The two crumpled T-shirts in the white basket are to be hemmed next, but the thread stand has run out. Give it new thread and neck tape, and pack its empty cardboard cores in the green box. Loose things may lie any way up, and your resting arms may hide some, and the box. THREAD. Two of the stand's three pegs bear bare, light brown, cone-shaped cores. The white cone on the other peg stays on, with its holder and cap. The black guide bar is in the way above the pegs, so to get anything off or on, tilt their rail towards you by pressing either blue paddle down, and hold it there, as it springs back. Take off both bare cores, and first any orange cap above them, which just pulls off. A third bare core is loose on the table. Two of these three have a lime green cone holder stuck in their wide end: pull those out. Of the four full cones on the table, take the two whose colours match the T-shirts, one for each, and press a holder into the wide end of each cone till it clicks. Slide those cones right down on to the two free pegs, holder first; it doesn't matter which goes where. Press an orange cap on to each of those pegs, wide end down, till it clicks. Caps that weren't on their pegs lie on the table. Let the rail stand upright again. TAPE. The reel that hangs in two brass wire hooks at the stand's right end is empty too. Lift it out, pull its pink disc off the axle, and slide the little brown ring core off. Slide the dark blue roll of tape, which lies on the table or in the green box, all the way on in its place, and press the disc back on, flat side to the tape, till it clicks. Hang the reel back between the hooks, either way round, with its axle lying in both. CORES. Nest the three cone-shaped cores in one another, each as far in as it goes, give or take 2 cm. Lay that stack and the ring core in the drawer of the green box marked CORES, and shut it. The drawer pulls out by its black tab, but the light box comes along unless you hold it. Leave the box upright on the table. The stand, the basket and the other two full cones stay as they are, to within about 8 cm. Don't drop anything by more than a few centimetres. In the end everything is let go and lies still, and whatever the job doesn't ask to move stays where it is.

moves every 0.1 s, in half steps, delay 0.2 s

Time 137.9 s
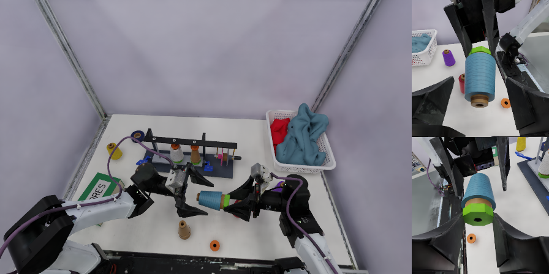C551 R518660315402506519520527594046 L507660319597493478478504402091

L498504499499500502460
L498504499499500502460
L499504497499500502460
L498504499499500502460
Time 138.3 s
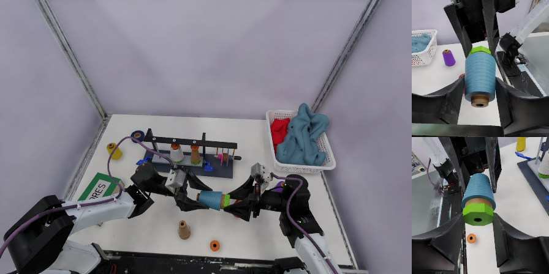C551 R518660315402506519520527594046 L507660319597493478478504402052

L498504499499500502460
hold
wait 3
R500500500500500500531
R500500500500500500531
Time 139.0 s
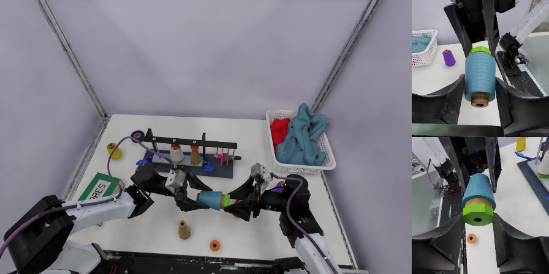C551 R518660315402506519520527594046 L507660319597493478479504402052

R500500500500500500529
L500494500
R500506500 L500486500505500496490
R500508500 L502484501506500494490
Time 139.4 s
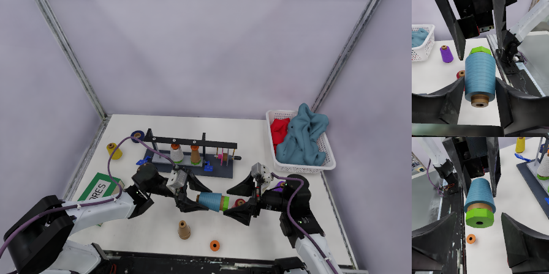C551 R518659315402506519520525595076 L507662319598495478478500402052

R500508500 L502486501505500496490
R518506497 L486486510494488494490
R536504495 L473488521481476493490
R533504492 L461490528470466491490
R521500489 L457488534463460491490
